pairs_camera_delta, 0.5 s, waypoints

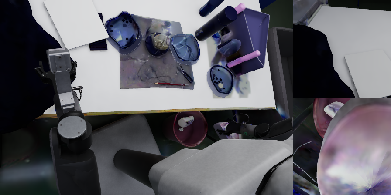R 421 160 1211, -48 -2 88, -61 72 -32, 59. L -267 -100 638, -41 -70 58, 90 -21 39, 70. Camera 849, 36 -17 -92

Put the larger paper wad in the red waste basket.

R: position x=-63 y=-1 z=+58 rotation rx=+2.4 ry=-0.4 rz=-3.0 grip=-40
